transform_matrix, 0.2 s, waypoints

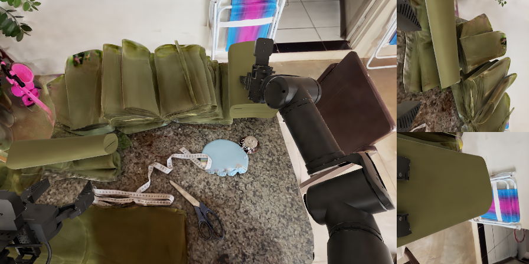R 738 -337 102, 70 -14 -70, -19 -98 0, 42. L 384 241 142, 83 -10 -55, -13 -99 -2, 108. Camera 159 -82 754, 49 -5 -87, -8 -100 1
right matrix: 0.692 -0.191 0.696 0.738 -0.133 -0.982 -0.136 -0.337 0.709 0.002 -0.705 0.102; gripper: 0.042
left matrix: 0.542 -0.133 0.830 0.384 -0.088 -0.991 -0.101 0.241 0.836 -0.018 -0.549 0.142; gripper: 0.108

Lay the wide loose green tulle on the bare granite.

right matrix: 0.682 -0.189 0.707 0.711 -0.132 -0.982 -0.135 -0.336 0.719 -0.001 -0.695 0.126; gripper: 0.000
